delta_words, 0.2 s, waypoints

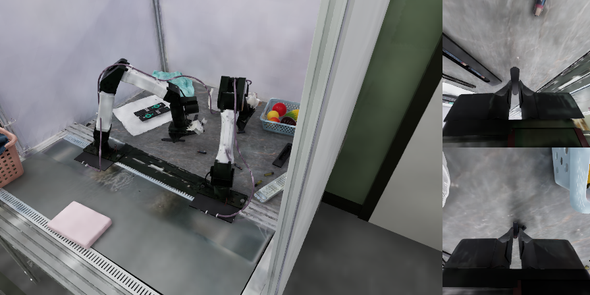R 104 878 1231, 24 94 22, 70 -1 -72, 9. L -218 860 1108, 8 100 2, -16 3 -99, 16. Camera 902, 0 64 77, 100 0 0

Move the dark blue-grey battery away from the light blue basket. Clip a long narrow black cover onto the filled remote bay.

R left 23 up 45 near 31 tipaway 4 cw 8 tipright 2 close 9 L right 12 up 32 away 34 ccw 9 tipright 2 close 16
